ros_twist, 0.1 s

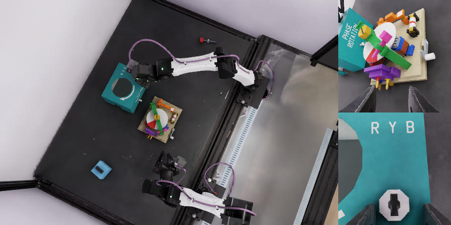R 514 -78 123, 57 -2 -82, -1 -100 2, 39. L 238 203 131, 41 -80 -43, -78 -7 -62, 27. Camera 192 275 1369, 9 -20 -98, -90 -43 0

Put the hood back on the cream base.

right_twist: {linear: {x: 0.000, y: 0.000, z: 0.000}, angular: {x: 0.00, y: 0.00, z: 0.00}}
right_gripper: {position: 0.040}
left_twist: {linear: {x: 0.000, y: 0.000, z: 0.000}, angular: {x: 0.00, y: 0.00, z: 0.00}}
left_gripper: {position: 0.026}
